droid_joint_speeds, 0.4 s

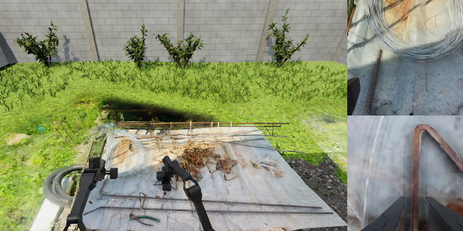R joints 25 143 121 -54 -18 -66, 463 -35 11, 8 38 -92, 99 5 11, 15. L joints 0 71 75 -43 1 1, 361 311 276, 77 -1 -64, -1 -100 0, 86. Camera -446 -78 1193, 84 -3 -54, -4 -100 0

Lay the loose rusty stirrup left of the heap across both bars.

[0.00, 0.02, 0.02, 0.00, 0.00, 0.00, 0.81, 0.00, 0.00, 0.00, 0.00, 0.00, 0.00, 0.00]
